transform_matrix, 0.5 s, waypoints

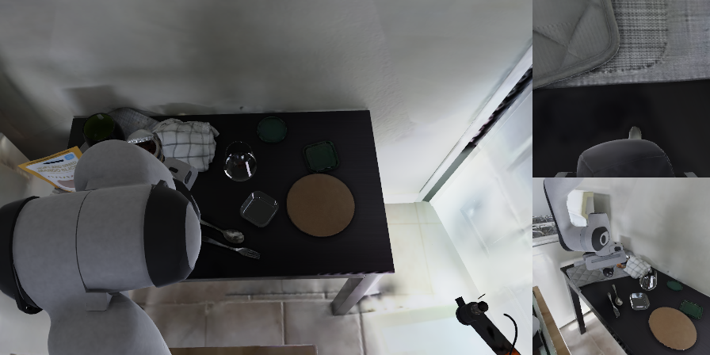R 420 52 106, 10 -8 -99, 91 -40 12, 38. Camera 13 -170 1126, 44 0 -90, 0 -100 0
matrix: 0.410 0.906 0.102 0.420 0.912 -0.404 -0.076 0.052 -0.027 0.124 -0.992 0.106; gripper: 0.038

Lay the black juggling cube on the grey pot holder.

matrix: 0.318 0.947 0.044 0.397 0.948 -0.316 -0.032 0.138 -0.016 0.052 -0.999 0.104; gripper: 0.028
